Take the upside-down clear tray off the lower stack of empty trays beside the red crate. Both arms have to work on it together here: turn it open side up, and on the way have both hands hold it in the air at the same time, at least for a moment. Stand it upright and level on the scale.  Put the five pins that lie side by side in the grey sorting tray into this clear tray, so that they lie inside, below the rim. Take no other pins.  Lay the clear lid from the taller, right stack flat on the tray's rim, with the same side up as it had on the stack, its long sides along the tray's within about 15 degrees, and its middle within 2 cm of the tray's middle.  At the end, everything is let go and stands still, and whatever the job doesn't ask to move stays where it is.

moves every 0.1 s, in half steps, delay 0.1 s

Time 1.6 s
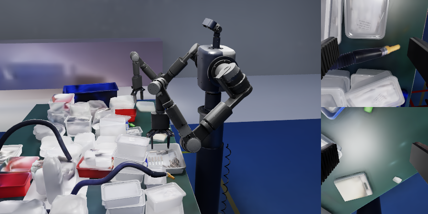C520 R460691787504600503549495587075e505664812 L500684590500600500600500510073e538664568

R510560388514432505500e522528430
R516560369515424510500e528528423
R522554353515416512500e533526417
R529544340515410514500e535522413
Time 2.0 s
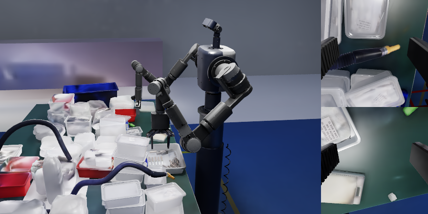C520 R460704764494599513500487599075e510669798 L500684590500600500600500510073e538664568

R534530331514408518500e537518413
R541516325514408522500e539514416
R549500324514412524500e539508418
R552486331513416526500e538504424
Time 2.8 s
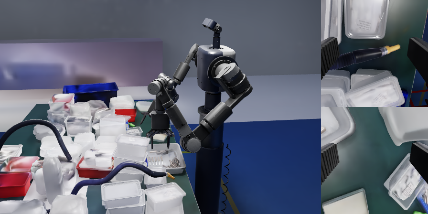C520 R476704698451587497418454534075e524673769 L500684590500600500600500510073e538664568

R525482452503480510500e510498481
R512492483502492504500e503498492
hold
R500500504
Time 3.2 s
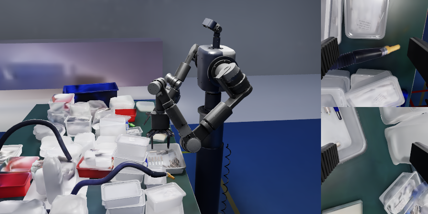C520 R481701689446584491417449521075e526673765 L500684590500600500600500510073e538664568

R498500504
R498500504
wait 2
R490504495500500504500e498498502
R466510482502500516500e490494503
R437520467505498533500e479488506
R414524455505492547500e470484513
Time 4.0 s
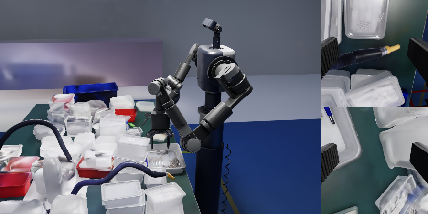C520 R476702686439579491422441521075e525672765 L500684590500600500600500510073e538664568

R403524447506484555500e464480516
R401524447508478557500e460476516
R407522450510472555500e460474516
R422520458511470547500e464476514
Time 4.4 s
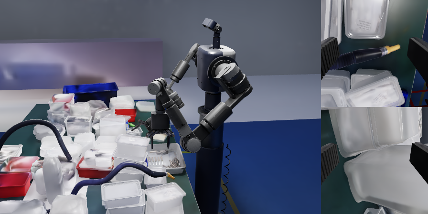C520 R457707674415550483448415511075e518668768 L500684590500600500600500510073e538664568

R441516470510474537500e471480511
R466512482508484523500e481486504
R486506495505494509500e494494501
hold
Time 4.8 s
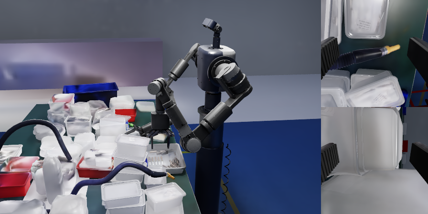C520 R446710669409531472468405500075e513665770 L500684590500600500600500510073e538664568

hold
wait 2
R488504499
R476508497
R480506498
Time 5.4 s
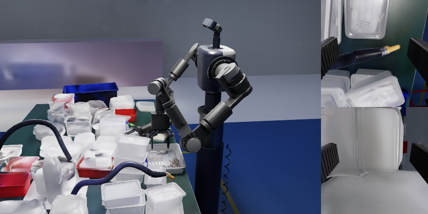C520 R445711668409531472468405499075e513664770 L500684590500600500600500510073e538664568

R482506498
R480506496e512510497
R480506496e514512499
R482510500
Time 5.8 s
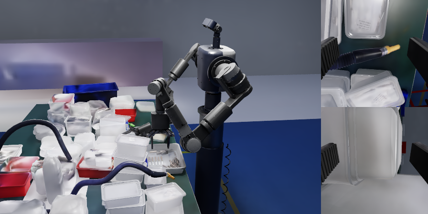C520 R440711667409530471469405499075e513664769 L500684590500600500600500510073e538664568

R482504500
R482500502
R490498501
R492498499e510510501
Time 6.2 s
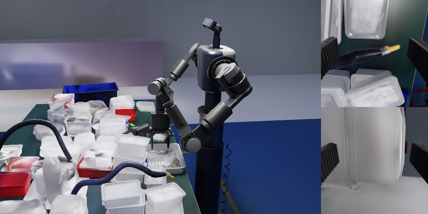C520 R437712667409530471468405499075e514665769 L500684590500600500600500510073e538664568

R490500499e512510501
R496500504
R498492502
R498484502
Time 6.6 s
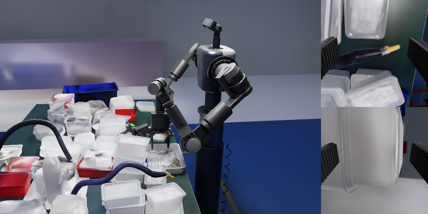C520 R436711666409530471468405500075e515666769 L500684590500600500600500510073e538664568

R500480500
R498476500
R498474500e501504506
R498484500e506506505
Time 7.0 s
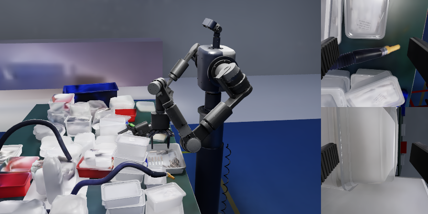C520 R436708666409531471468405499075e514665770 L500684590500600500600500510073e538664568

hold
hold
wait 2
R500502502500500500495
R500504502500500500495
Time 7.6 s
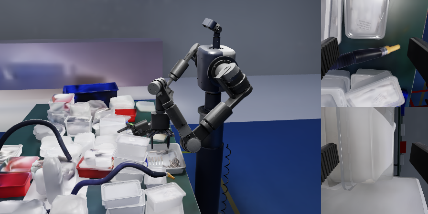C520 R435706666409530471468405500075e514665771 L500684590500600500600500510073e538664568

R502506502500500500492
R502508500 Le507486473
R500508500500500500494 Le508484467
R500508500 L501500492
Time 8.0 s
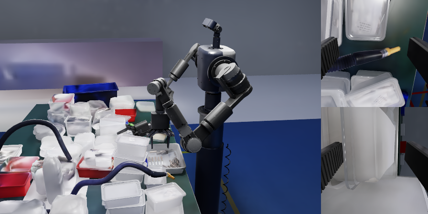C520 R435707667409530472468405499067e514666771 L499684591499600501600501510073e538664566

R502508502500500500494e514512501
R502508502e514514501 L500500504
R502508502500500498488 L502500502500500500494e507486475
R500502500500500500488 L502500500500500500494e507488477
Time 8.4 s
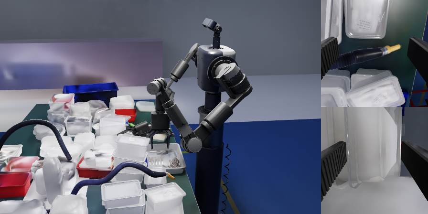C520 R436708667409530471469405500060e516668771 L500684590499600500600501510073e538663564

R498500500500500500488 L500500496500500500488
R500500500500500500494 L500500502500500500488
R500498500500500500494 L502500502500500500488
R500500500500500500494 L500500502500500500488
